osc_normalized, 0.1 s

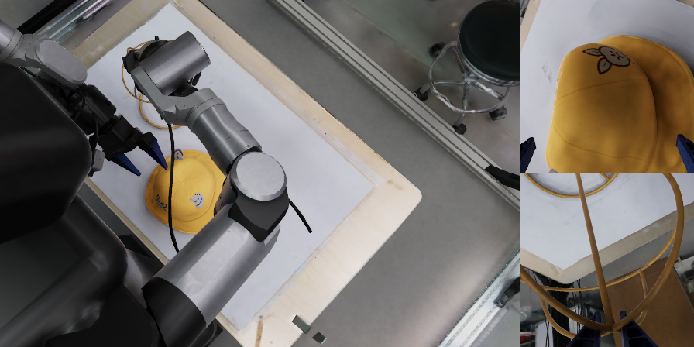R 358 250 269, 13 55 -82, -86 48 19, 16. L 190 108 132, -2 -77 -64, -51 56 -65, 103. Camera 155 -277 1168, 20 18 -96, 69 -72 1

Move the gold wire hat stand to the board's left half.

[0.002, -0.004, -0.004, -0.004, 0.001, -0.013, 0.44, 0.000, -0.042, -0.040, 0.011, -0.012, 0.004, -1.00]
